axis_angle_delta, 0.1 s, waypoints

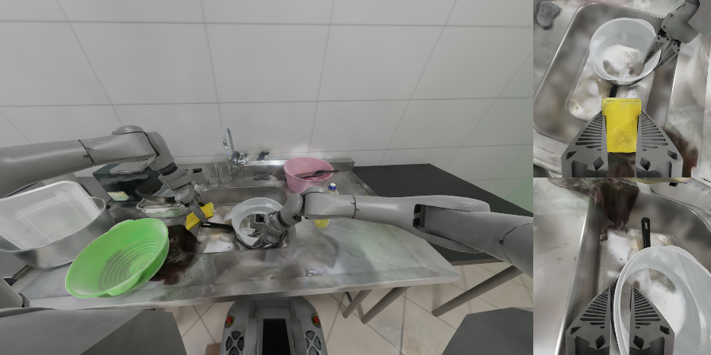R 303 87 99, 20 50 -84, 97 1 24, 44. L 353 302 228, 9 -25 -97, -94 -34 0, 73. Base. Camera -110 25 718, 84 0 -55, 0 -100 -1

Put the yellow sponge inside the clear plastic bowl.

right position: -0.3 -0.3 0.3; rotation: 0.38 0.92 -0.09 0.3; gripper: 4.5
left position: 0.0 0.0 0.0; rotation: -0.14 -0.99 0.08 0.5; gripper: 7.1
base: 0.0 0.0 0.0
